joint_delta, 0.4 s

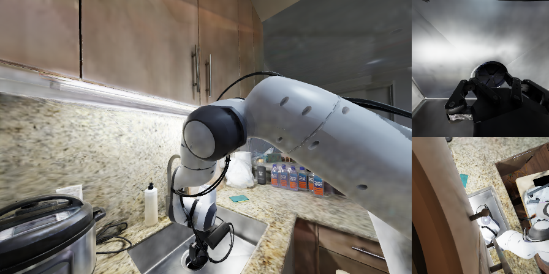R joints 22 51 -25 -114 72 159 -67, 572 -85 32, 16 7 -99, -13 99 5, 74. Camera 111 324 587, 70 -71 1, -71 -70 -2

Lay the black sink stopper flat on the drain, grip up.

R516547472562446461582460
